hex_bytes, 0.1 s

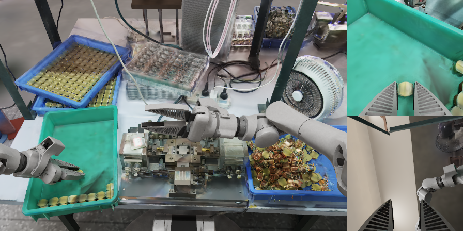R -78 560 507, -96 -26 -8, -25 96 -11, 52. L -359 884 542, 38 85 38, 71 0 -70, 31. Camera 911, -2 74 68, 100 2 0

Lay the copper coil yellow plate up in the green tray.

8008008008008008009167FF805803800800800910
